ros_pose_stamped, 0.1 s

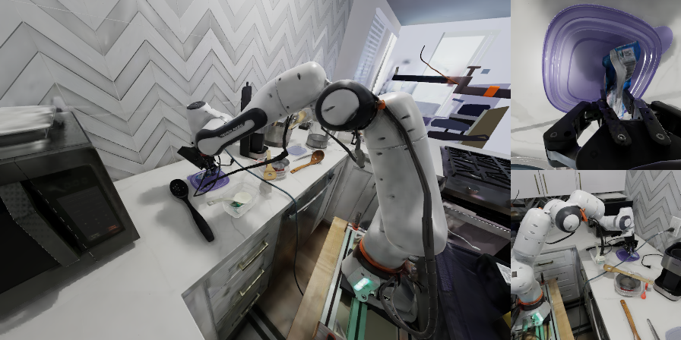R 724 59 29, 14 -20 -97, 99 1 14, 31. Camera 160 493 480, 48 -70 -53, -80 -59 6
pose: {position: {x: 0.7244, y: 0.0595, z: 0.0289}, orientation: {x: 0.702, y: 0.701, z: -0.021, w: 0.122}}
gripper: {position: 0.0311}

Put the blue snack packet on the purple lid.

pose: {position: {x: 0.7312, y: 0.0685, z: 0.0229}, orientation: {x: 0.704, y: 0.697, z: -0.014, w: 0.136}}
gripper: {position: 0.0000}
